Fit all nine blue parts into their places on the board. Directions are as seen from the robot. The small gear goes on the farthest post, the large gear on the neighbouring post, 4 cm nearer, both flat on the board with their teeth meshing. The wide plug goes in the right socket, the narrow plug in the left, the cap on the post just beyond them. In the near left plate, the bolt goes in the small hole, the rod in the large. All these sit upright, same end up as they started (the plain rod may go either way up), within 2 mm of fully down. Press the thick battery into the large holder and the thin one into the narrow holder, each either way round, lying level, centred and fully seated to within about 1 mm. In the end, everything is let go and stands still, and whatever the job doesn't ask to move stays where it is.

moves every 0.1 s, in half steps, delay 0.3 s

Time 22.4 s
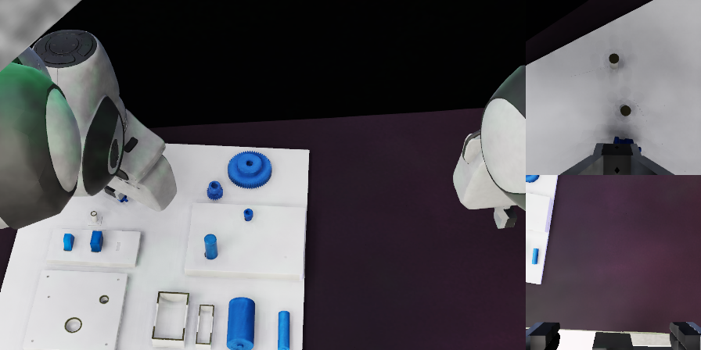C553 R569672369501600497599500513078e583583257 L451740427505600508585500448000e444612337

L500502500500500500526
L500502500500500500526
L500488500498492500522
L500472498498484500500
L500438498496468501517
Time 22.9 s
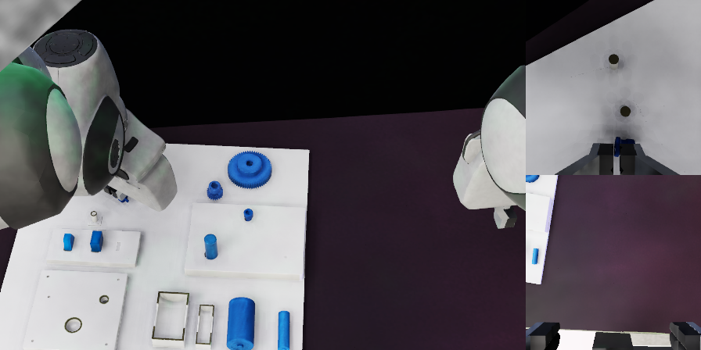C553 R569672369501600497599500513078e583583257 L450740427504600508585500448025e445611337

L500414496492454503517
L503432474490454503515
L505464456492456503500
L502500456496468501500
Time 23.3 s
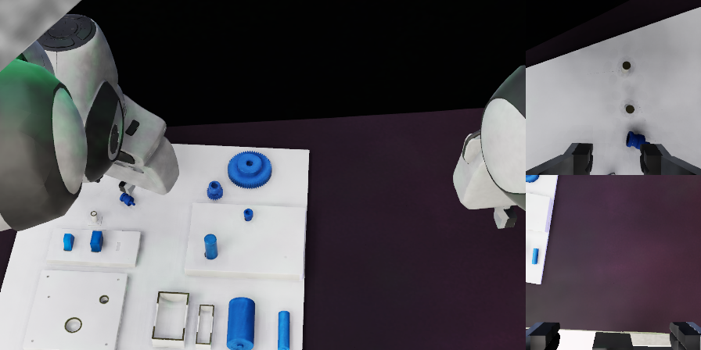C553 R569672369501600497599500513078e583583257 L450728426502600504596500474046e448606333

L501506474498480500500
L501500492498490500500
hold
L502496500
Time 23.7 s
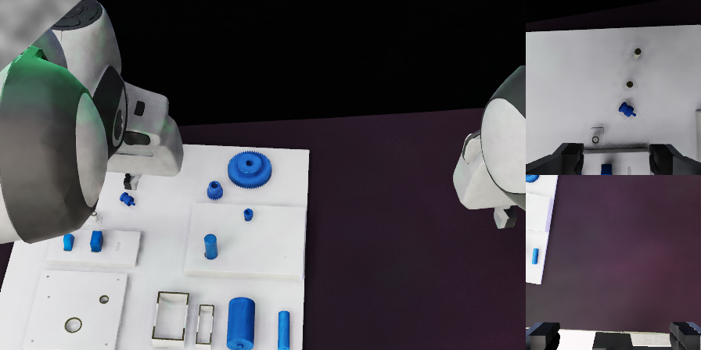C553 R569672369501600497599500513078e583583257 L451727419500600500600500494048e451601329

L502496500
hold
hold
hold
